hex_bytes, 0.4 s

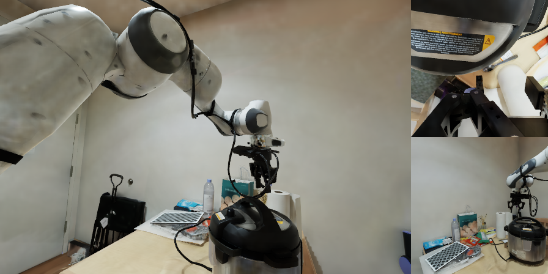R 240 145 683, 11 99 12, -34 -8 94, 54. Camera 484, 0 -7 100, 100 -4 0

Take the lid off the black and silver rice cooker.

9916AE7027D28CE099619
